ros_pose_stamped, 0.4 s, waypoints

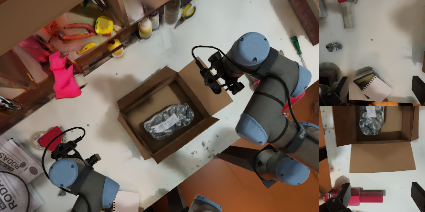R 466 -197 514, -1 0 -100, 100 -3 -1, 84. L 500 401 380, 0 13 -99, -2 -99 -13, 87. Camera 430 92 1373, 10 -7 -99, -59 -81 0
right_pose: {position: {x: 0.4663, y: -0.1970, z: 0.5139}, orientation: {x: -0.718, y: -0.696, z: 0.003, w: 0.002}}
right_gripper: {position: 0.0842}
left_pose: {position: {x: 0.5003, y: 0.4013, z: 0.3802}, orientation: {x: -0.998, y: 0.012, z: 0.000, w: 0.065}}
left_gripper: {position: 0.0871}

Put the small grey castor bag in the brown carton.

right_pose: {position: {x: 0.4660, y: -0.1968, z: 0.5140}, orientation: {x: -0.718, y: -0.696, z: 0.002, w: 0.001}}
right_gripper: {position: 0.0846}
left_pose: {position: {x: 0.5214, y: 0.4667, z: 0.3188}, orientation: {x: -0.982, y: -0.180, z: -0.004, w: 0.047}}
left_gripper: {position: 0.0876}
